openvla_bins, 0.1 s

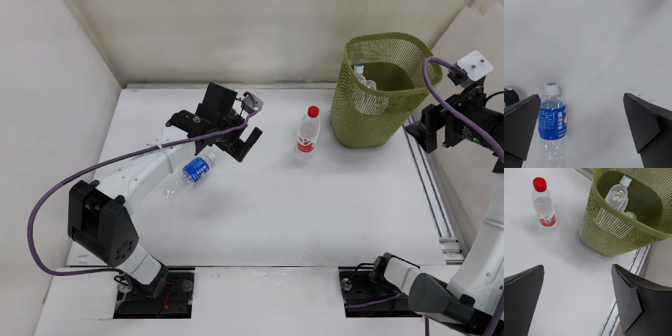R 356 -104 586, -37 -51 78, 84 -55 4, 72. L -54 -78 813, 35 -11 93, 75 62 -21, 89. Camera 852, 0 -50 -87

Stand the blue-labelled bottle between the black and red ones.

128 128 128 128 128 128 206 117 131 128 118 117 133 254
